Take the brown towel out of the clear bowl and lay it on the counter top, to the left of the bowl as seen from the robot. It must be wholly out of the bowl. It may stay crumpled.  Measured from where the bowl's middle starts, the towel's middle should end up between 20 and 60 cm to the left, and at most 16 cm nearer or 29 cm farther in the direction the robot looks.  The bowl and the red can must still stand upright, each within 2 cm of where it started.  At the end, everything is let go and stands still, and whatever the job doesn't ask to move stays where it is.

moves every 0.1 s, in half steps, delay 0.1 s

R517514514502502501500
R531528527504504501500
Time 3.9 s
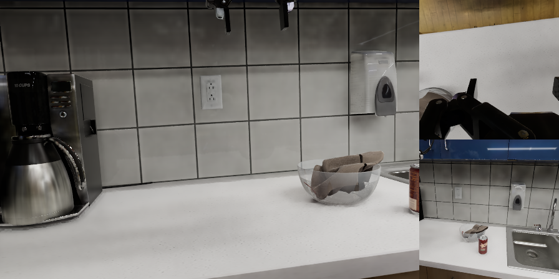C505 R523471370504600499400504493087e582398267

R550544541504508501500
R563552551506508502500
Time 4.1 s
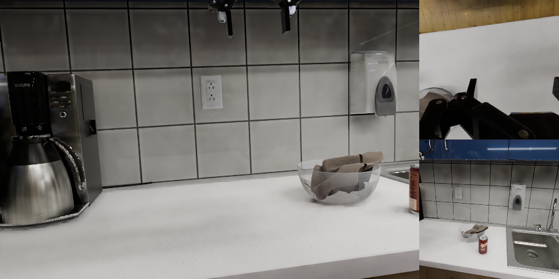C505 R525473371504600499400504495087e583398267

R570556556506508502500
R554542542506504502500
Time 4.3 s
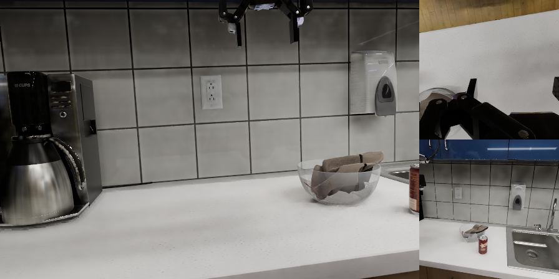C505 R529477375503600500400503498087e583398268

R554540542506502500468
R555542545506502500468
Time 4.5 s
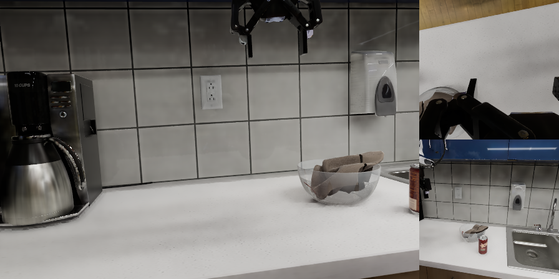C505 R533481378502600501400502500086e583398269

R562548551508504500470
R552538542506504500479
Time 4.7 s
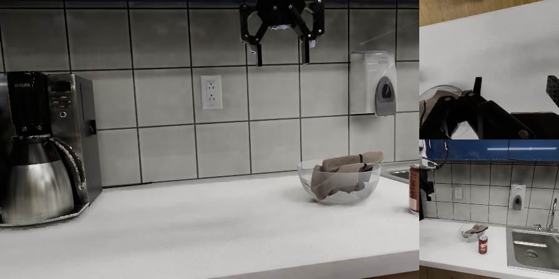C505 R536484381501600502400501502071e583398270

R555542545504504499488
R556544547506504500500
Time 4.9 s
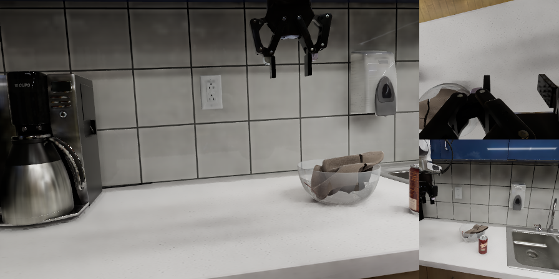C505 R540487384501600503400501504056e583398271

R563550553506504500500
R554540542506502500500
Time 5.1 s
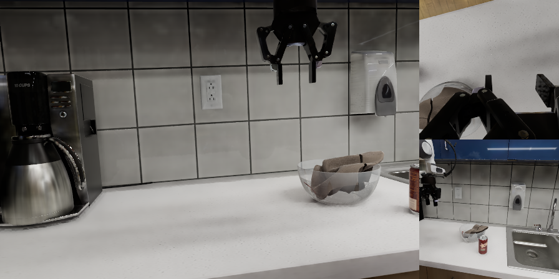C505 R544490387500600505400500506055e584398273

R555542545506504500500
R556542547506504500500
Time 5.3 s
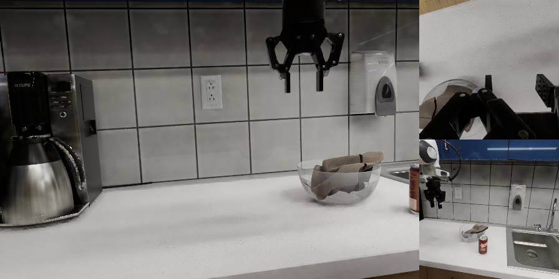C505 R548494390500600506400499507055e584398275

R565546554506506500500
R553536544504504499500
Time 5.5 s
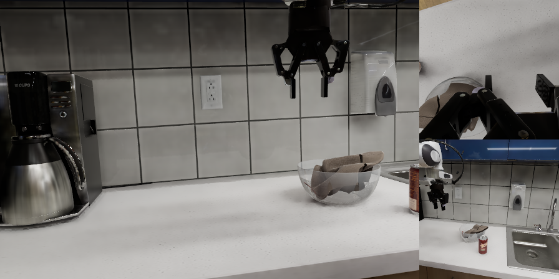C505 R551496393499600507400499509055e584399276

R556538547506504500500
R560538550506504500500
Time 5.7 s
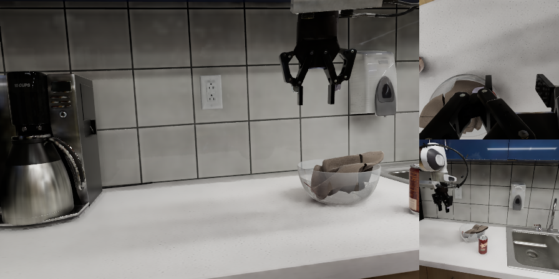C505 R556500396499600508401498512055e584399279

R568542557508506500500
R557534545506504500500
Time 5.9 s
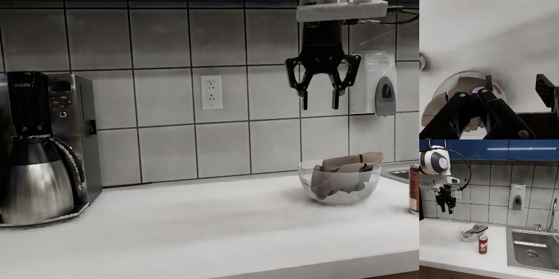C505 R559502400498600510401497514055e584399281

R558536548504504499500
R560534550504506499500
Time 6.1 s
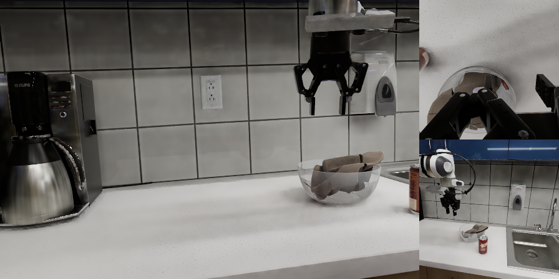C505 R564505403498599511401497516055e585400284

R565536558504506499500
R555528551
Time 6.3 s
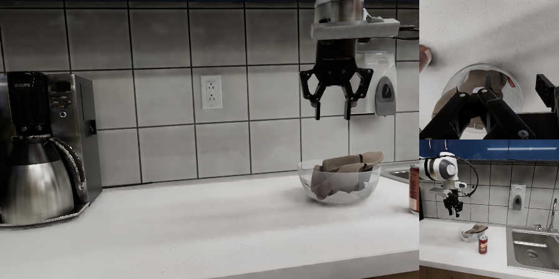C505 R566507405498599512402496517055e585400286

R557528558501502498500
R560528563496502499500
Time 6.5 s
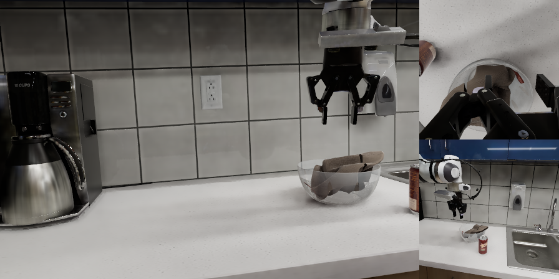C505 R572510408498599513402496520055e586401290

R568530570494502498500
R555524559
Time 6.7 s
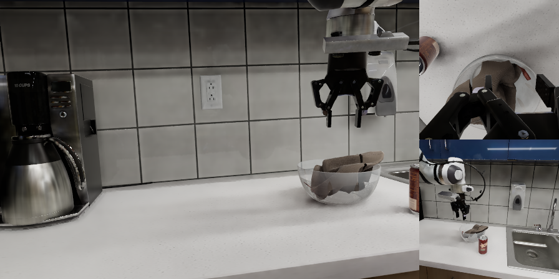C505 R576512411499599512402496521055e586402293

R557526560492502500500
R559524560492502500500
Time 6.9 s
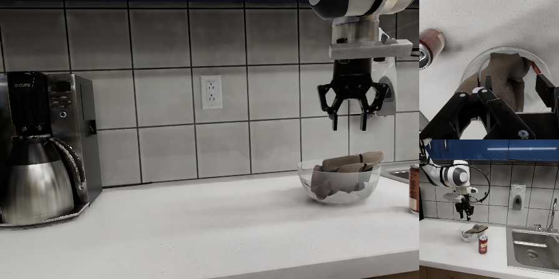C505 R581515416499599512403497522055e587404297

R567524565489504501500
R555518553489502501500
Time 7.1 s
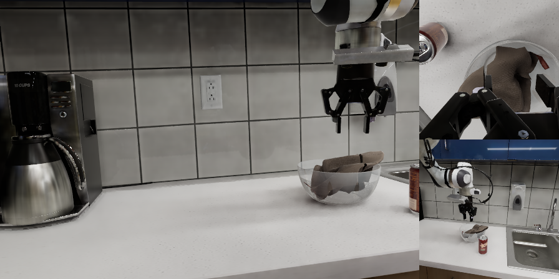C505 R585517419500599510403497523055e588406302

R558520556489502501500
R555518557489502501500
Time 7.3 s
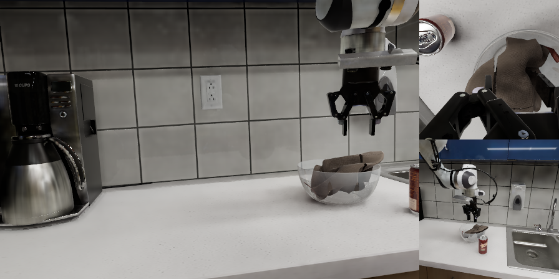C505 R590518423500600509403498525055e588408306

R557518558489504503500
R552516554489502503500
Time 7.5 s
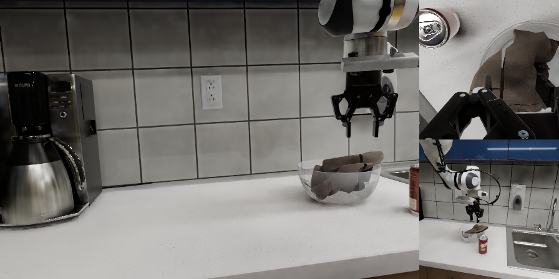C505 R594520426501600507403499526055e589410310

R545512550489502503500
R537510543491502503500
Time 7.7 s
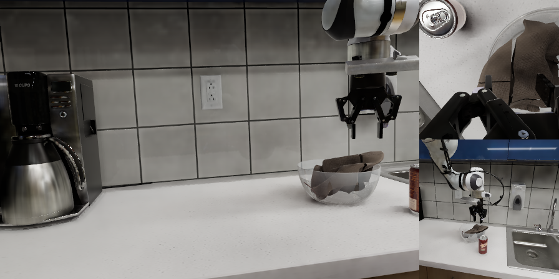C505 R598521429501600505404500527055e590413314

R528506538492502504500
R521502532492500504500
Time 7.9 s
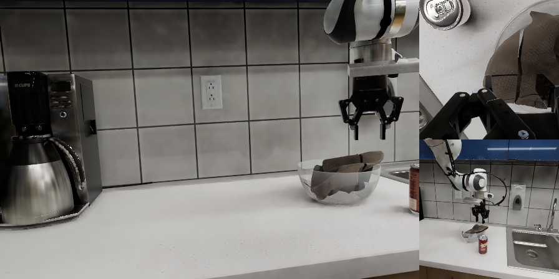C505 R601522432501600503404500528055e591415317

R519500527492500504500
R516500522494500505500
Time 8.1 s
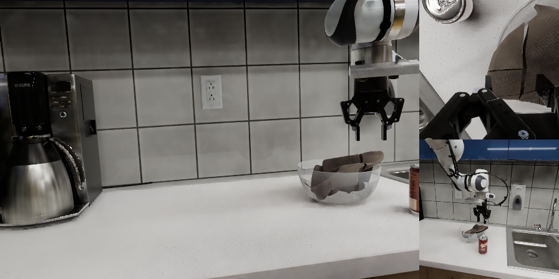C505 R603523433502600502404501529055e592417319

R514500521494500505500
R515500519494500505500
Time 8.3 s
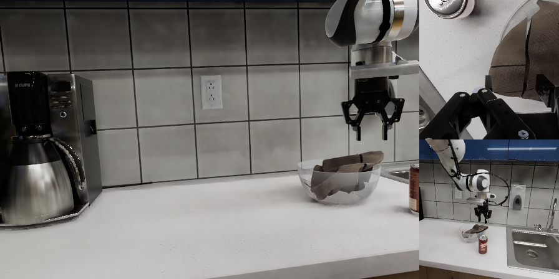C505 R604523435502600502404501529055e592418320

R513500519494500505500
R510498516494500505500
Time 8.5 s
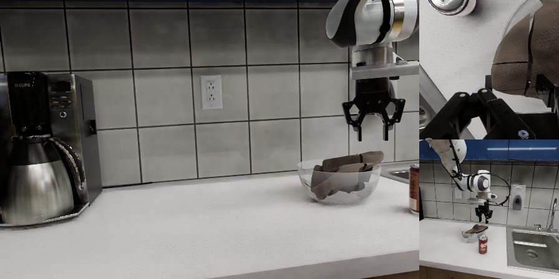C505 R605524436502600501404501530055e592419321

R505498510496498505500
R502496507
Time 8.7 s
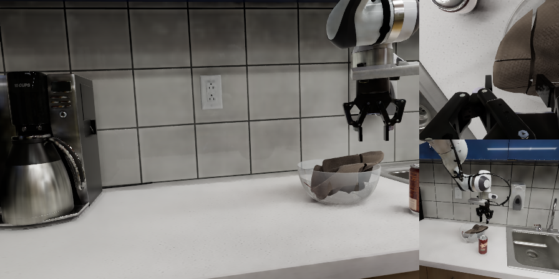C505 R606524437502600501405502530055e593420322

R501494504
R499494504
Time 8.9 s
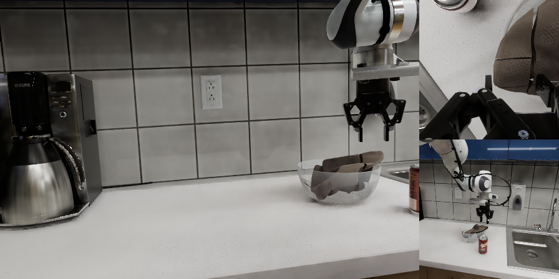C505 R606524437502600500404501530055e593420323

R499494504
R501496504
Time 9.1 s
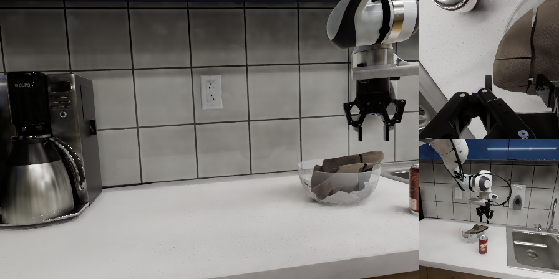C505 R606524437501600500404501529055e593420323

R501498503
hold
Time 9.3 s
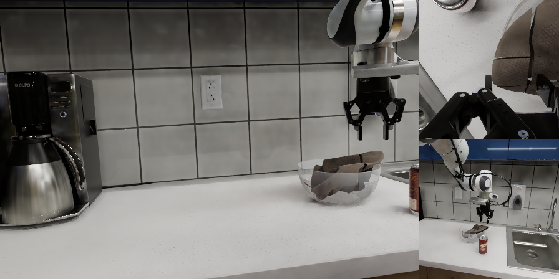C505 R606523437500600500404500529055e593420323

hold
hold
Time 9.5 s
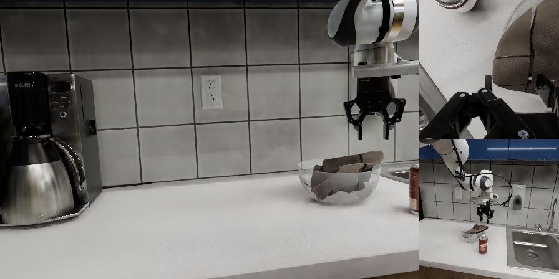C505 R606523437499600499404500529055e593421323

hold
hold
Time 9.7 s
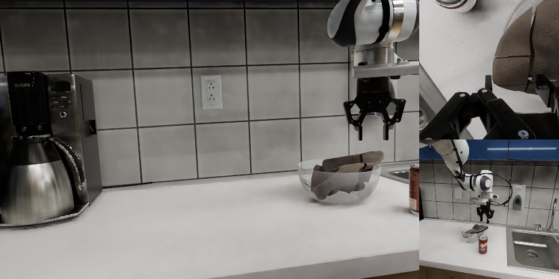C505 R606524437499600499404500529055e593421324

hold
R498510499
R498520499501498498500
R498532499501496498500
R498540499
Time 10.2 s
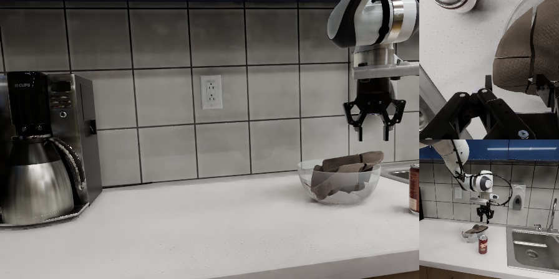C505 R606525437499600499404500528055e593421324

R499542502
R499542504
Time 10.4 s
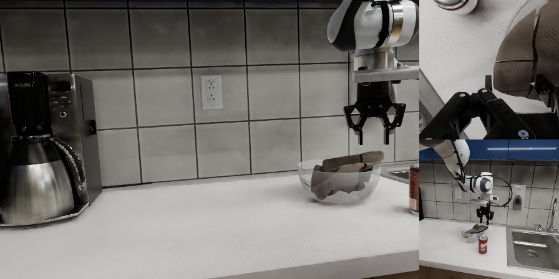C505 R606527437499600497404500528055e593422325

R499540504
R499536504
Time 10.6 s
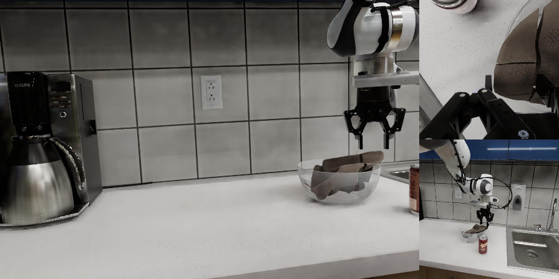C505 R606530437499600497404500528055e593423326

R499528504
R497524501
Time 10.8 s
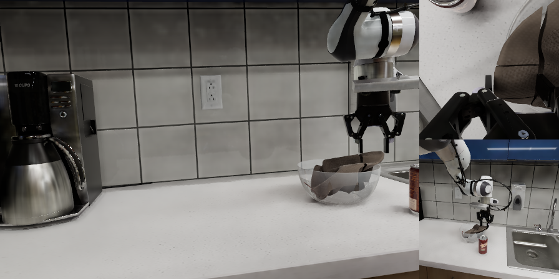C505 R606532437499600497404500527055e593424326

R497522501
R497522501
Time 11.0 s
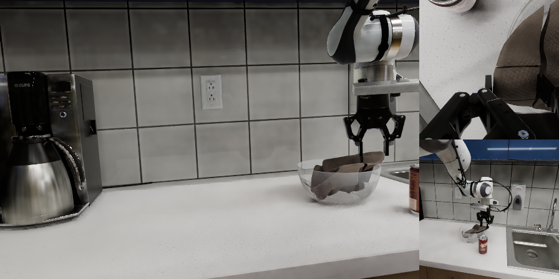C505 R606534437499600497404500527055e593425327

R497520501
R497518501
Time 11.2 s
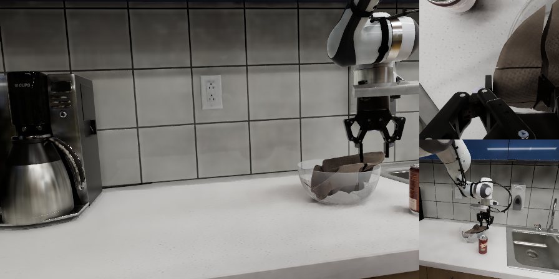C505 R606535437500600497404500527055e593425327

R497516501504498499492
R497514501504498499492
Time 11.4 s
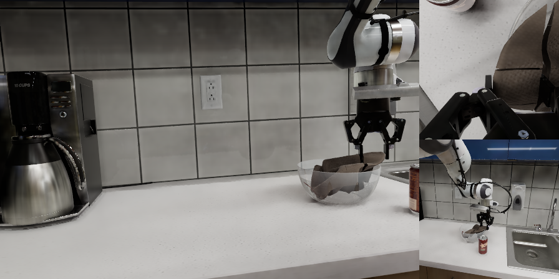C505 R606536437500600497404500527054e593425328

R497512501504498499493
R497510503
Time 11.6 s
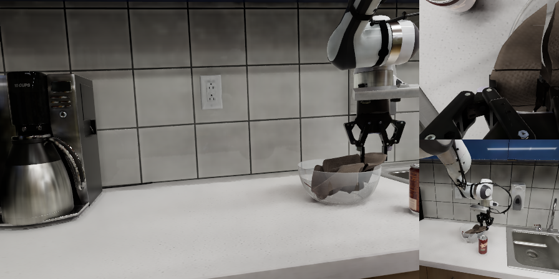C505 R606537437500600497404500527046e593425328

R497508503
R497506503
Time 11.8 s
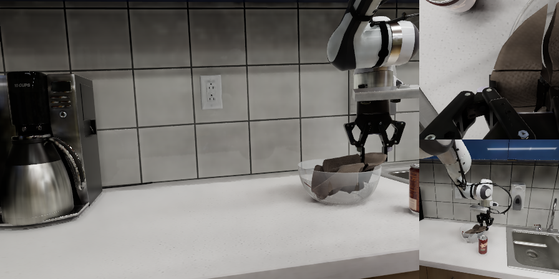C505 R606537437500600497404500527047e594426328

R497506503
R497504503
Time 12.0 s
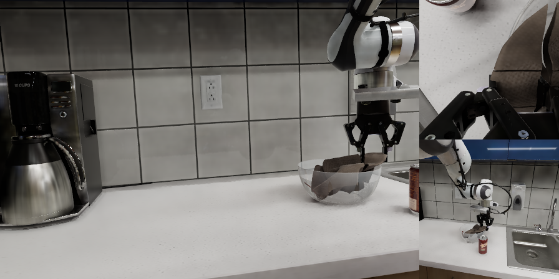C505 R606537437500600497404500527047e594426328

R497504501
R496502499
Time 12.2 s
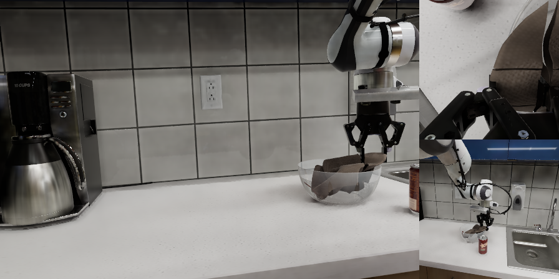C505 R606538438500600498404500527047e593426328

hold
R499498496
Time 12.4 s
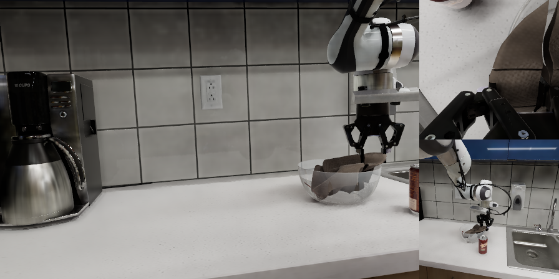C505 R606538438500600499404500527047e593426328

R501496496
R501494496
